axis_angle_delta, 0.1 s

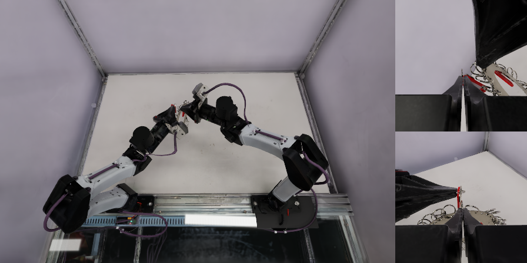R 323 75 254, 46 89 -3, 89 -46 -1, 1. L 318 115 256, 81 -57 11, -27 -54 -79, 2. Camera -178 8 951, 49 1 -87, 0 -100 -1

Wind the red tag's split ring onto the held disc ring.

right position: 0.0 0.0 0.0; gripper: 0.0
left position: -0.1 -0.4 -0.2; rotation: -0.35 -0.89 0.31 1.6; gripper: 0.0
